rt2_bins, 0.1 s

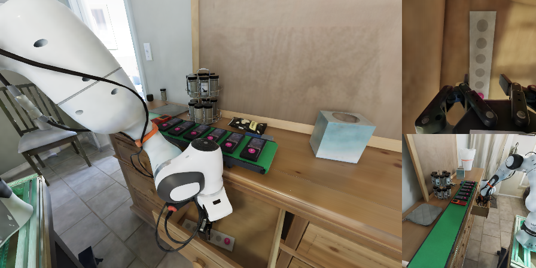R 483 -381 -212, 1 -2 -100, 91 41 0, 59. Camera 250 -611 335, 59 66 -47, 73 -68 -4

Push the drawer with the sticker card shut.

0 127 128 137 128 128 128 86
